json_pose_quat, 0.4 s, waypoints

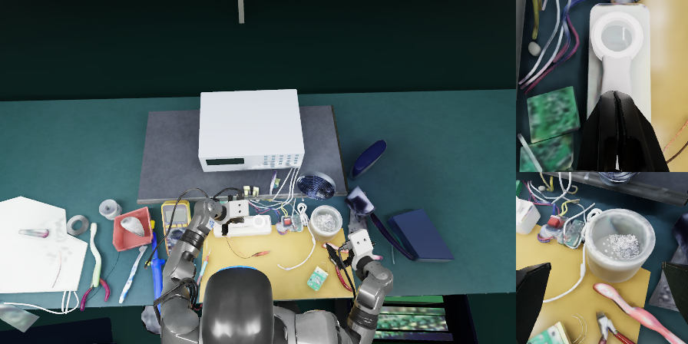R 228 -272 153, 74 34 -58, 37 -93 -6, 82. L 327 18 69, 2 -58 -82, -100 -2 0, 0. Camera 22 -18 1067, 43 -2 -90, -4 -100 0
{"right": {"position": [0.228, -0.272, 0.153], "rotation": [0.114, -0.876, -0.155, -0.442], "gripper": 0.082}, "left": {"position": [0.327, 0.018, 0.069], "rotation": [0.211, 0.682, -0.666, 0.218], "gripper": 0.000}}

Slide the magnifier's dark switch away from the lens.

{"left": {"position": [0.319, 0.031, 0.054], "rotation": [0.211, 0.697, -0.659, 0.188]}}
